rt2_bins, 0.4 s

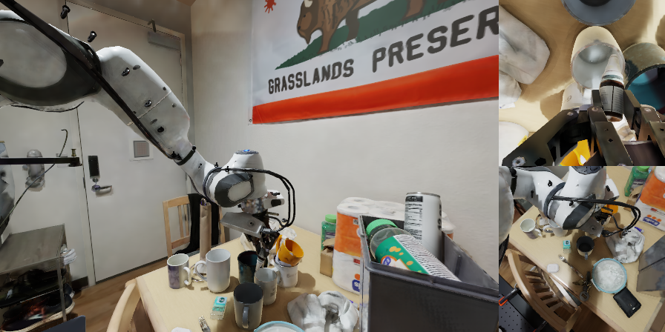R 675 -5 171, 23 4 -97, -24 97 -1, 27. Camera 248 -463 534, 62 77 -12, 78 -63 0

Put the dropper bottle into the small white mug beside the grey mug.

0 129 127 127 128 128 127 254
